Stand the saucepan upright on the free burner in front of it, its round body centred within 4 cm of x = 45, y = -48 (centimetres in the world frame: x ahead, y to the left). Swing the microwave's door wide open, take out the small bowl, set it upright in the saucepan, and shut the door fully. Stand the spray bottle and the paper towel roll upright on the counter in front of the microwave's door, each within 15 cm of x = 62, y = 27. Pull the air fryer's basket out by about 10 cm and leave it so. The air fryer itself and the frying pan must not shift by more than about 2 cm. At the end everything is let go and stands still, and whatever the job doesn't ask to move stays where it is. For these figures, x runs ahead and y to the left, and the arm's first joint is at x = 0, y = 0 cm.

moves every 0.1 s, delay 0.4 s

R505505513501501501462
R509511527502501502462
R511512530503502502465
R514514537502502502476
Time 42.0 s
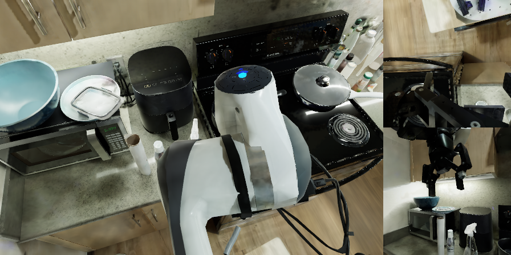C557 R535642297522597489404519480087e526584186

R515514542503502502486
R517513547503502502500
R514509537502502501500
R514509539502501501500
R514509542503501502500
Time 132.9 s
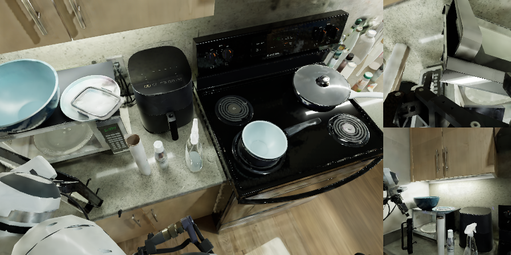C557 R401682316501592540400500501087e497578235

R502501499
hold
hold
hold
hold
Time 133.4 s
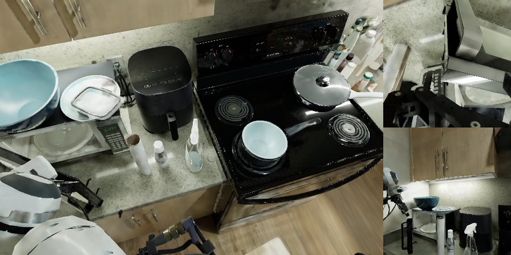C557 R402682316501592540400500502087e498578234

hold
R499511501
R500523502
R501534505
R501542508
R505535522
R508527534503501501500
R511516545504501501500
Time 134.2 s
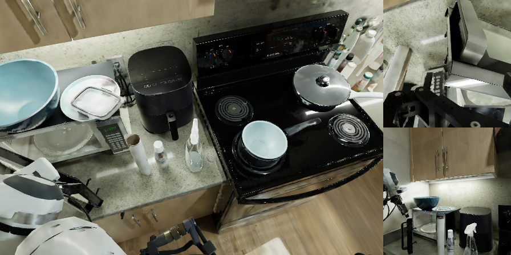C557 R403684315501592539400501501087e498578235

R513509551505500501500
R511507555506499500500
R508507557507498500500
R501507544506498500500
R497509545506497500500
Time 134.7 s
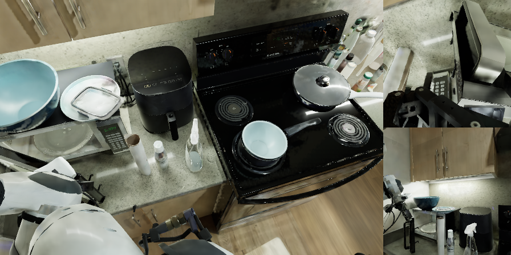C557 R408694322501592540400501502087e495580239

R495509547507496500500
R493508540506496500500
R493510546506496500500
R491511550507496500500
R491510542506496500500
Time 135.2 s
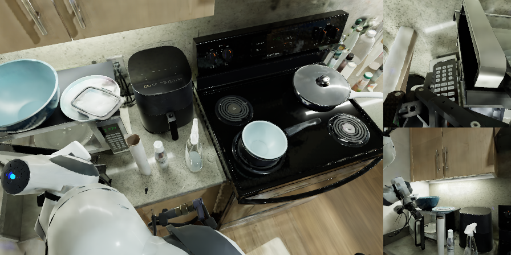C557 R413695337501589545400500502087e494582244

R489511545506496500500
R488512547506496501500
R486511549507496501500
R486511548506496501500
R487510539505497500500
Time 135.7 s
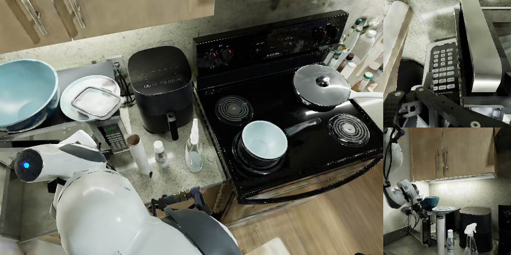C557 R413696350500586551400501499087e491585250

R487509534504497500500
R487508530504497500500
R487507528503497500500
R489507525503497500500
R490506526503498501500
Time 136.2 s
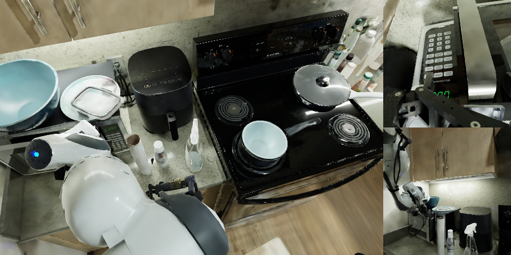C557 R412698362498583555400500497087e487589256

R490505529503498501500
R489505531504498501500
R489505534504499501500
R489505535504499501500
R490504534504499501500
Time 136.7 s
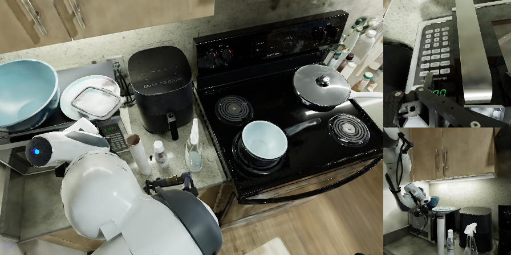C557 R410699365498583556400501495087e486591258

R491504530504499501500
R492506521503498501500
R492505521503498501500
R492504521503498501500
R492504521503498501500
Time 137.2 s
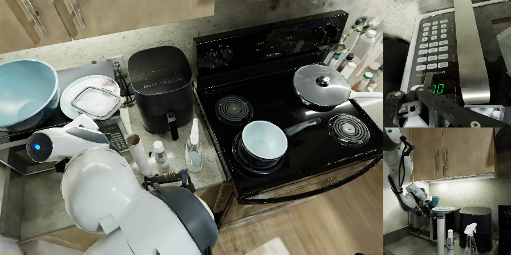C557 R409699369498582557400501496087e484592260

R492504521503498501500
R492504521503498501500
R492504521503498501500
R495495506503498501500
R499486492503498501500
R504473474502498501500
R510462456501498501500
R517453452496493499492
R524449453491489496492
R529450463487485493494
R531453473485482492500
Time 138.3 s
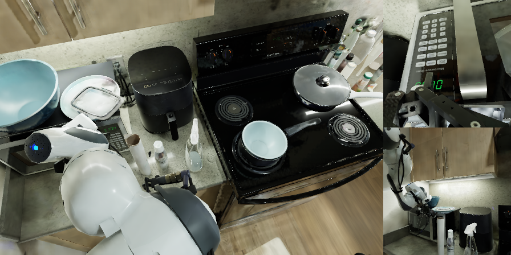C557 R409695367497582558400500494087e486590258

R533463481484480492500
R534473487484479492500
R538487495484479493500
R540496501484478493500
R542502507485478493500
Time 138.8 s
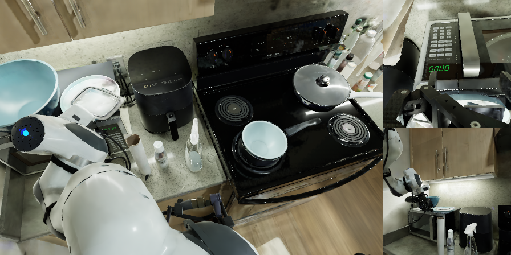C557 R416676354493589546402503480079e498581245

R543504510485478493500
R529503510489485495500
R524506510491487496500
R520510510492489497500
R520514510492489497500
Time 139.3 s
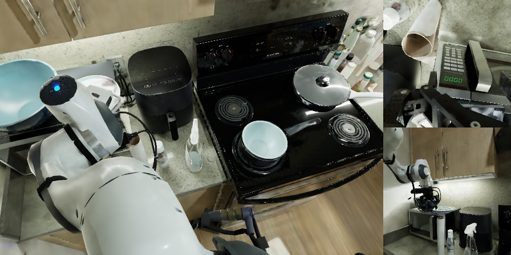C557 R431671352492596527410504456079e503578240

R519514512492491497500
R513510512494494498500
R509509511496495498500
R506509510497496498500
R506510509497497499500
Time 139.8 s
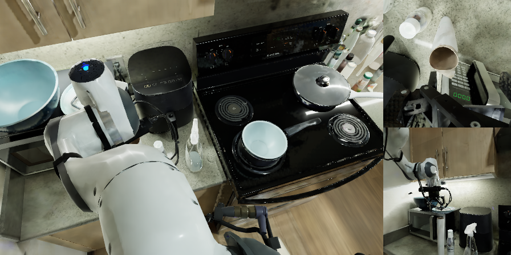C557 R444673352493599513420502440079e505579242

R506510509497497499500
R507510510497498499500
R508510509497498499500
R507510509497498499500
R505507509498498499500
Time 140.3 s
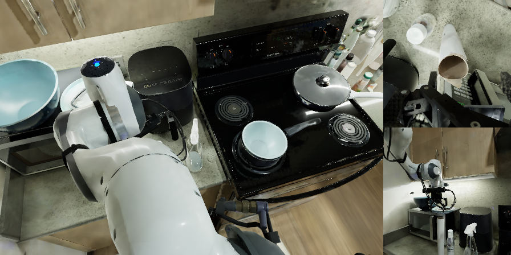C557 R447676353494599509424501435079e504579244

R503505509
R501504508
R501503508
R501503508
R500503508
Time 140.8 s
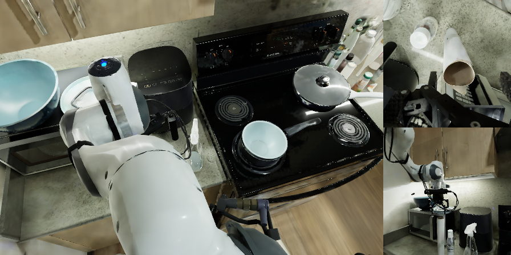C557 R450678353495600506425500433079e504580246

R499502506
R498501504
R498500501
hold
hold
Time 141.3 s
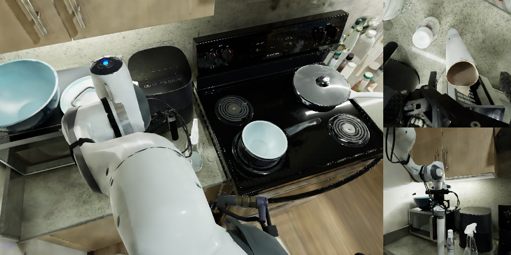C557 R451679355495600506426500433079e504580247

hold
hold
hold
hold
hold
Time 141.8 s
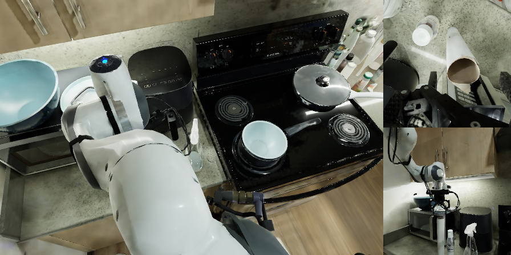C557 R450679356495600505426500433079e503581248

hold
hold
hold
hold
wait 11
R500509502
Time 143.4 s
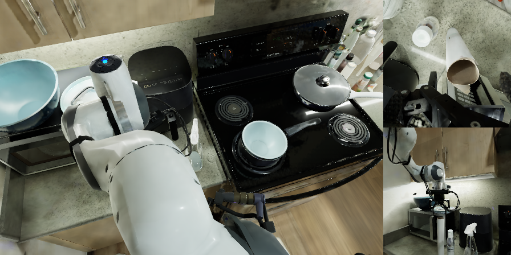C557 R450679355495600505426500433079e503581248

R499518504
R499527505
R497534509
R496535510
R496534511
R496526511
R496520511
R496512510
R497508509
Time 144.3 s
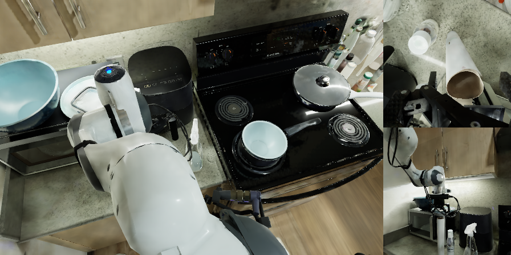C557 R451687354496600504426500433079e502581250

R497505508
R497505508
R497505508501500500461
R497505508501500500461
R497505507501500500464
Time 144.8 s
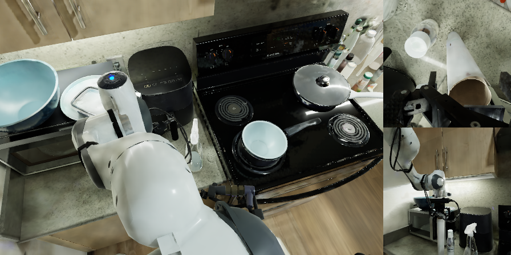C557 R450692355496600504426500433079e501583252

R498503506501500500474
R498502505500500500485
R499501503500500500494
R500502502
R500502502
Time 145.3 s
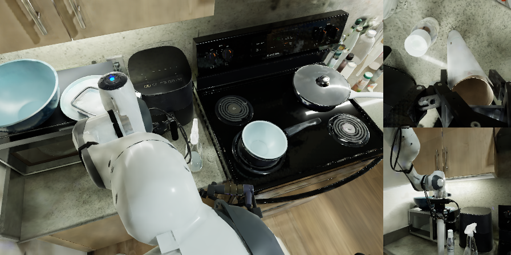C557 R450693356495600505426500433051e501583253

R500502501
R500502501
R501502500
R501502499
R501502499
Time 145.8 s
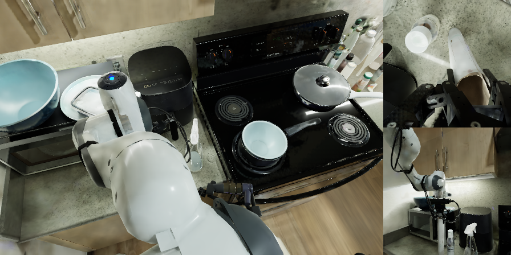C557 R449693357495600506426500433040e501583253

R498488497
R495473496
R481472491
R468473486
R458478480
R466483481
R466486481
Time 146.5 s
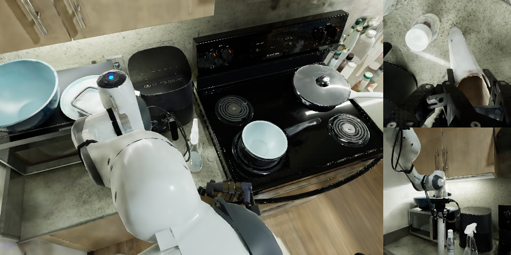C557 R448691358495600506426500433040e500583253

R466488482
R461489482499502499500
R467491485
R464491485
R463492485
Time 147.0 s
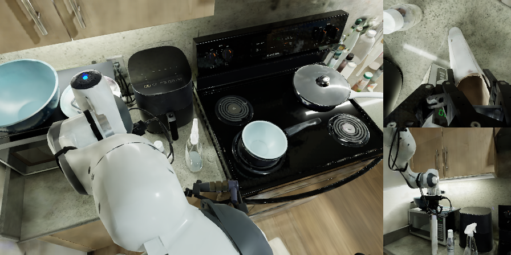C557 R435688352494600506426500433040e498583252

R458491484
R466491486
R464491485
R463491485
R458490484
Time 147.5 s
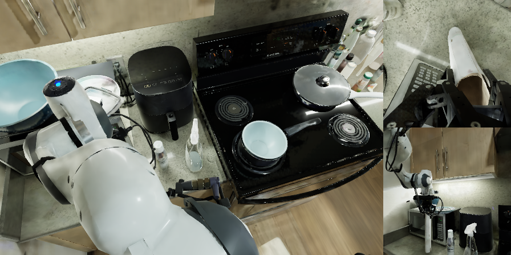C557 R421688346494600505426499433040e495585253

R465490486
R464491486500502499500
R462491486
R458491484
R465491486
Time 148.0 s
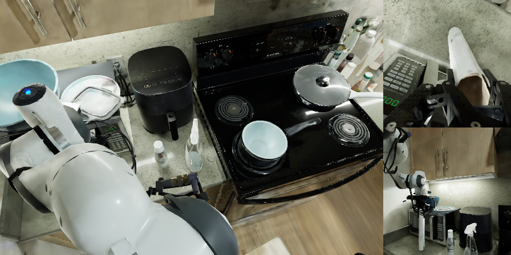C557 R407688341494600505426499433040e490587254

R463491486
R462490486
R457490484
R464490486
R466494487
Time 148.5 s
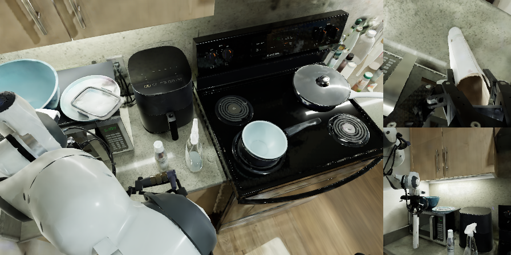C557 R393688335494600505425499434040e484590256

R470497489
R473499490
R476498491
R480497492
R486497494
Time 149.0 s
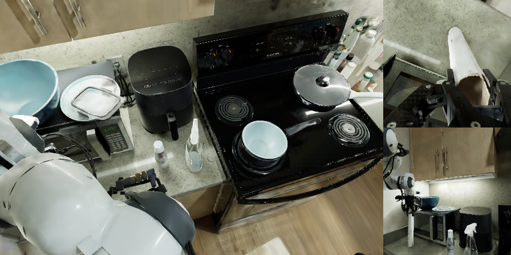C557 R380688330494600505425499434040e478594257

R492498495
R495498496
R497499496
R496498496
R496501495
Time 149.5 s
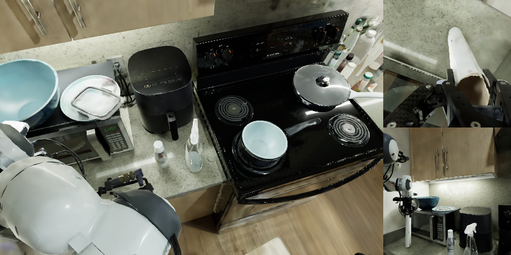C557 R373692327494600505425499434040e474598259

R496502495
R496502495
R497502496
R497502496
R497502496
R497502496
R497502496
R497502496
R497502496
R497502496501501499530
R497502496501501499530
R497501496501501499527
R497497497501500500518
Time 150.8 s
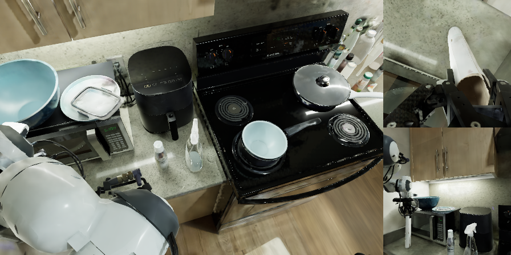C557 R372693327495600505424499435040e473599259

R497492499501500500507
R499491501
R501492502
R503495501
R504497499
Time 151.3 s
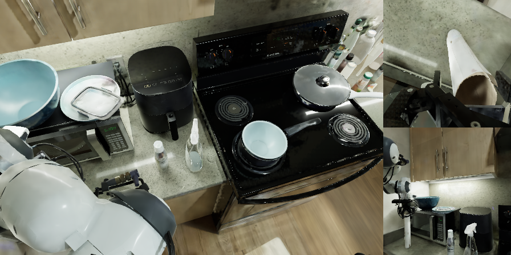C557 R372696326496600504424500435070e472600260

R504498498
R504499497
R503499497
R504481496
R504464496
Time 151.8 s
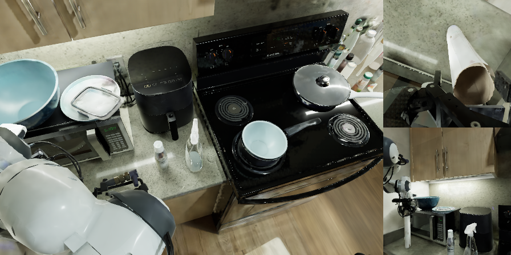C557 R371694327495600506424500435069e472600259

R510446498500501500500
R515435499500502501500
R527451502500505501500
R537472506500507502500
R545492508499508502500
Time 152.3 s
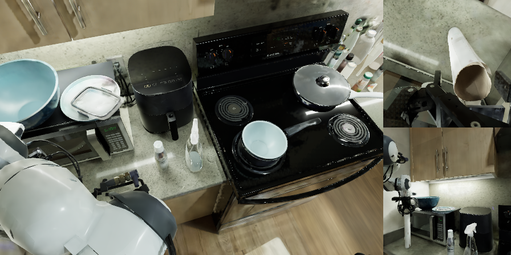C557 R372691326496600506424501435069e472599258

R537505504498507502500
R537508504499507503500
R536507504500508504500
R541505505501509504500
R532504502500507504500
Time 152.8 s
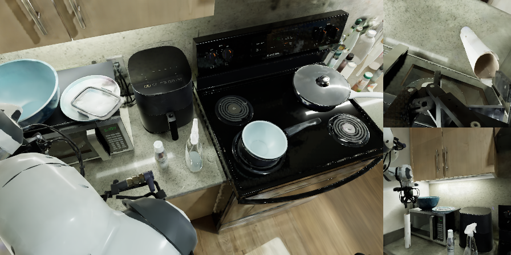C557 R383672330498600509420504440069e480591253

R534503502501507505500
R535503503501507505500
R541503505501508505500
R532503503501507505500
R533503504501507505500
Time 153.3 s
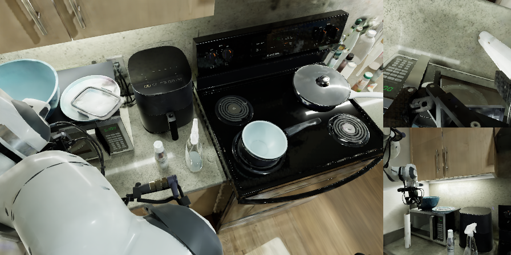C557 R397673334500600509415505447069e487587251

R534503504501508505500
R539504506501509505500
R530503504501507505500
R532503505502507505500
R533503505502507504500
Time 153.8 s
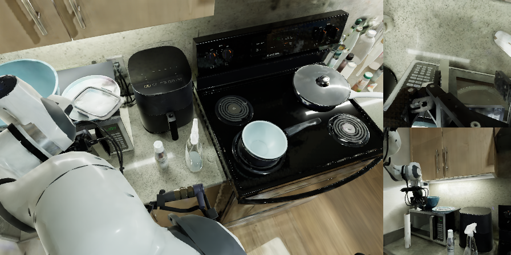C557 R412673338500599511411505456069e494582246

R539503506502508504500
R530503505502507504500
R532502506502507504500
R533503507502507504500
R538503509503508504500
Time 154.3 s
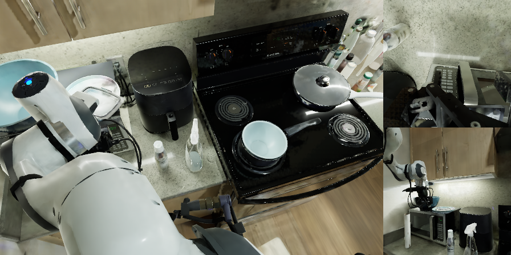C557 R424673341500599512407504463069e499580243

R530503507503507504500
R531502507503507504500
R533502507503507504500
R539502509503508504500
R531502508503506503500
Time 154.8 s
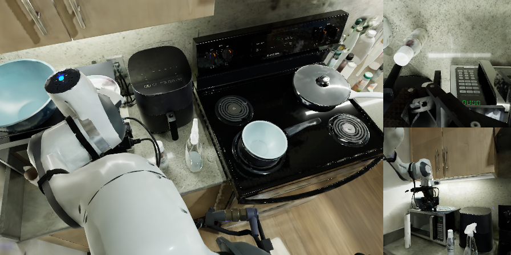C557 R439673345501599513404504473069e504578240

R532502508503507503500
R533502509503507503500
R539503511504507503500
R531502510504506503500
R533502510504506503500
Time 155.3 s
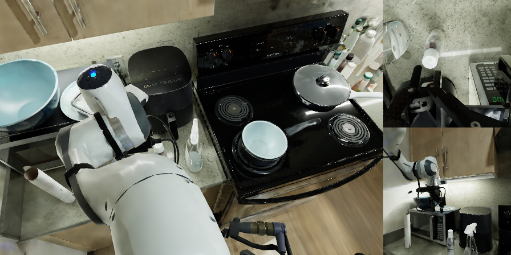C557 R455673349501599515401503483069e508577237

R534502510504506502500
R540502512504507502500
R531502510503505502500
R533504511503504501500
R535506511503503501500
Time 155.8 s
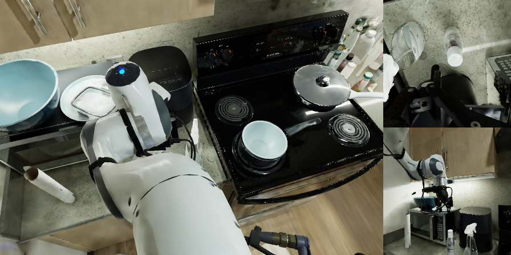C557 R468673353501599517400502493069e511577236

R540508513504503501500
R533508511504501501500
R532511512503500501500
R530512511503499501500
R528513512503499501500
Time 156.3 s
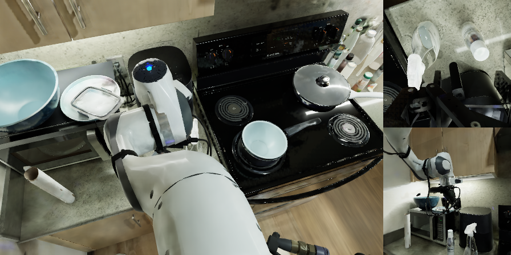C557 R482674357502598517400501502069e513576235

R526514512503499501500
R520513512502498501500
R515513512502498501500
R511512512502498501500
R509511511502498502500
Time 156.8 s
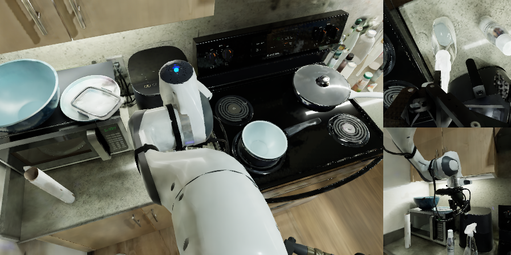C557 R494676360502598519400501505069e515576235

R507510511502498502500
R507510510502498502500
R507509510502498502500
R507510510502498502500
R505509510502498502500
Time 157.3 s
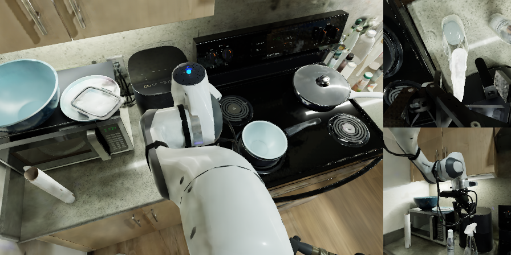C557 R501679361503598519400502506069e515577237

R502508509502498502500
R500506509502498502500
R499506508502498502500
R499505508502498502500
R499505507
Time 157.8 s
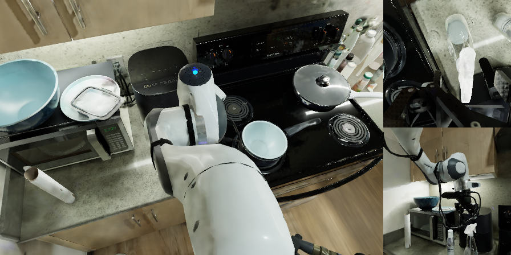C557 R504680362503598519400502506069e515577238

R499504505
R498502503
R498500501
R499498500
R500498500
